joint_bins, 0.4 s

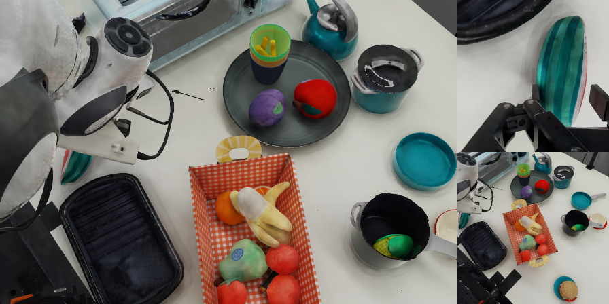R joints 1 32 28 -132 16 152 -35, 377 300 41, -30 27 -91, -66 63 40, 59. Camera 280 -258 960, 28 35 -89, 78 -63 0

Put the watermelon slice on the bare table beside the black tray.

128 128 128 128 127 128 129 169
